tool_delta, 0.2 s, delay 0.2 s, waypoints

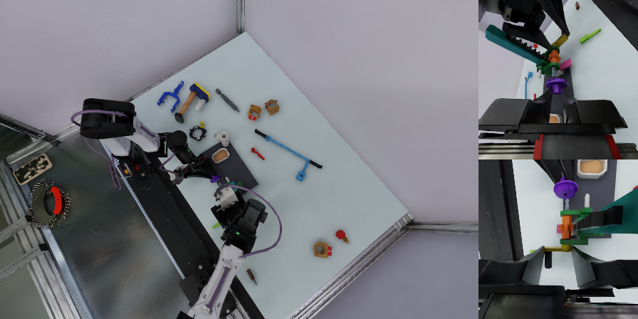R -43 873 49, -40 72 56, 84 4 55, 60. L -110 885 172, 67 19 -72, -61 70 -38, 20. Camera 955, 0 97 26, 100 0 0

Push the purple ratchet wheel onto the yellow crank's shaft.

R500500500500501499488 L502496502502501502487
